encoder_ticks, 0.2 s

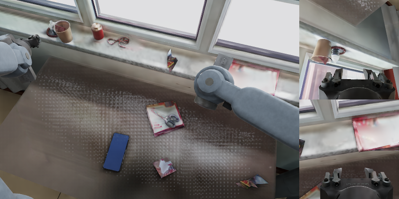R joints -134 -60 104 97 157 -8 72, 598 -80 226, 52 -6 -85, -15 -99 -2, 56. L joints 88 67 -1 -102 2 18 4, 558 630 314, 68 53 -51, -61 79 0, 50. Camera 123 1 916, 46 15 -87, 31 -95 0
523,1365,3233,3157,3836,1959,2866,56,3050,2808,2040,891,2070,2249,2091,50

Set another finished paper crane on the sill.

512,1431,3213,3253,3839,2060,2905,57,3050,2808,2040,891,2070,2249,2091,49
